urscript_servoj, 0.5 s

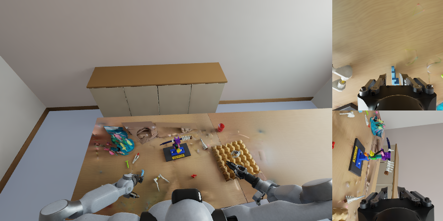R joints -71 -39 -31 119 -21 15 68, 344 -337 294, 75 63 -20, 16 11 98, 23. L joints -15 -8 86 -126 88 -21 30, 374 257 40, 47 -16 -87, 32 95 0, 31. Camera -54 53 1290, 66 -1 -75, -4 -100 -2
servoj([-1.2452, -0.6881, -0.5406, 2.0827, -0.3734, 0.2667, 1.1929]) # right
rq_move(190) # right
servoj([-0.2549, -0.1316, 1.5061, -2.1999, 1.5368, -0.3611, 0.5153]) # left
rq_move(167) # left

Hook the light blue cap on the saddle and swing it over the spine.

rq_move(187) # right
servoj([-0.2408, -0.1687, 1.5127, -2.1654, 1.5353, -0.3376, 0.5149]) # left
